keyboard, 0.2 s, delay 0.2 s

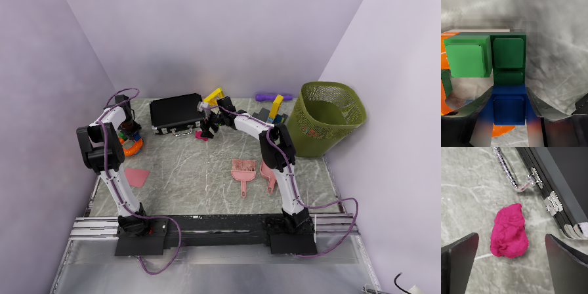R -70 782 580, -83 53 17, 20 0 98, 77. L -433 814 555, -34 91 25, 59 0 81, 32. Camera 858, 2 86 52, 100 -2 0

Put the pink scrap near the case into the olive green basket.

R> a1 f6 w2 k1 e5 l3 z2 L> x32
